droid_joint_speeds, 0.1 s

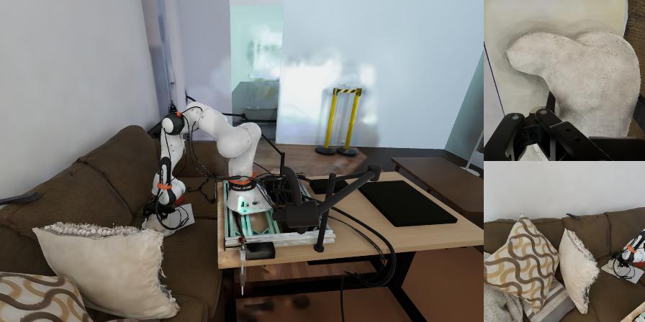R joints -37 70 7 -112 -16 196 64, 508 -209 59, 29 3 -96, 95 10 29, 75. Camera 77 950 992, -8 -90 -43, -100 9 0

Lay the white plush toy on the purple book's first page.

[0.00, 0.00, 0.00, 0.00, 0.00, 0.00, 0.00, 0.00]
